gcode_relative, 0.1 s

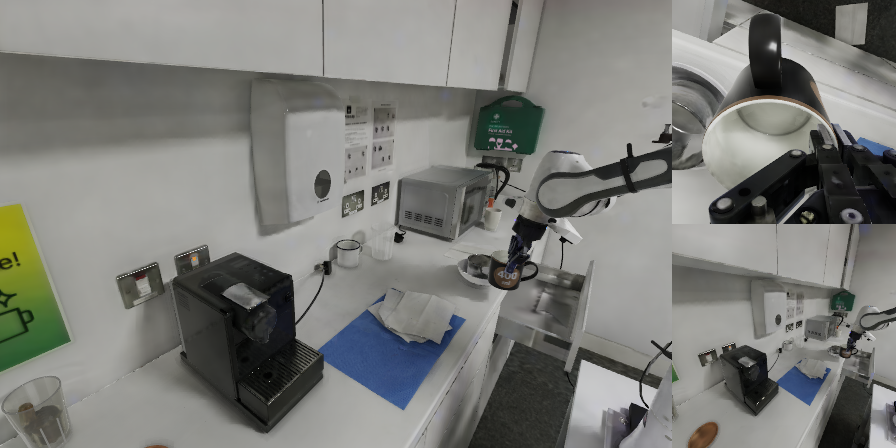R 168 384 145, -5 18 -98, -93 -37 -2, 6. Camera -785 232 600, 71 60 -36, 65 -76 0

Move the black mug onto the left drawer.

G91 G1 X-5.3 Y1.7 Z-4.2 A0.1 B0.0 C0.5 S0.3
